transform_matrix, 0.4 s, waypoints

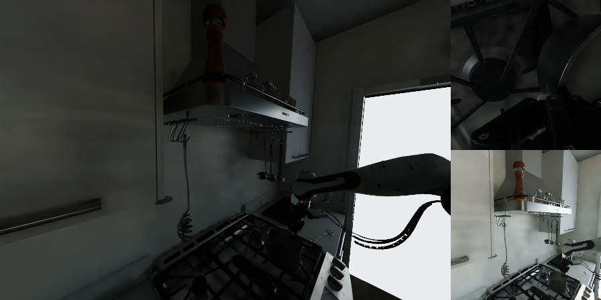R 551 0 170, 0 21 -98, -5 98 21, 7. Camera 94 637 677, 89 -45 -9, -45 -89 2
matrix: -0.999 -0.048 0.003 0.551 -0.047 0.976 0.211 0.000 -0.013 0.210 -0.978 0.170; gripper: 0.007

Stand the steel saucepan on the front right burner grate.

matrix: -0.998 -0.061 -0.008 0.591 -0.061 0.975 0.212 -0.093 -0.005 0.212 -0.977 0.170; gripper: 0.000
